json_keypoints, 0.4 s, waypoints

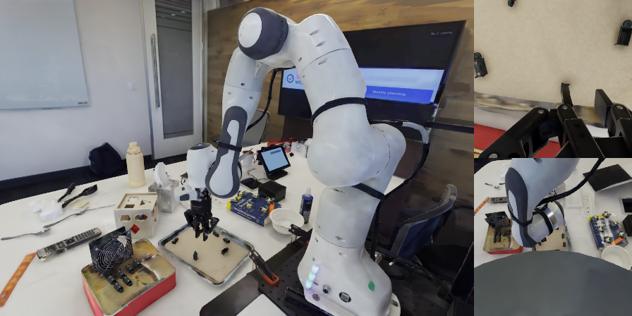R 429 68 100, -1 -2 -100, -94 -33 2, 30. Camera -131 487 664, 65 -68 -35, -70 -71 6
{"arm": {"points": [430.0, 70.0, 219.9, 452.1, 76.2, 99.5, 405.1, 59.6, 100.4]}}

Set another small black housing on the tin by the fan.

{"arm": {"points": [428.0, -2.5, 196.5, 443.4, 16.4, 76.4, 411.9, -22.5, 76.6]}}
